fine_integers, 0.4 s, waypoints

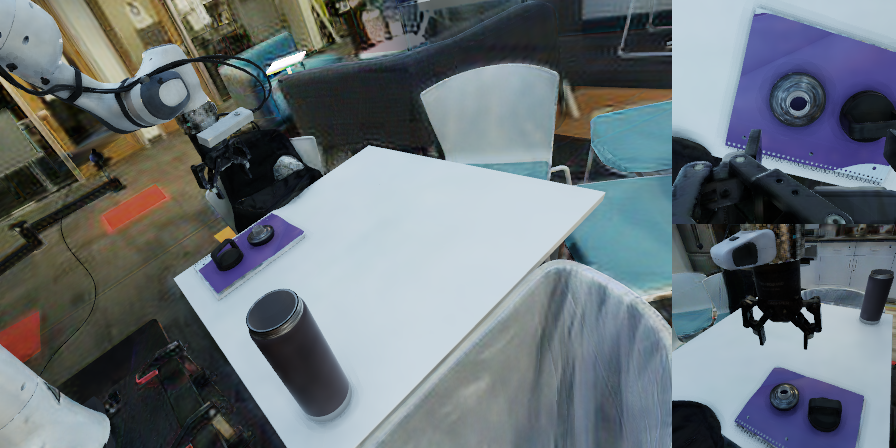R 522 305 188, 0 0 -100, -97 -23 0, 88. Camera 275 -646 563, 37 77 -52, 73 -59 -34
52222,30489,18781,24651,-19442,-38,8760

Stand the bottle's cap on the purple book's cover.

done
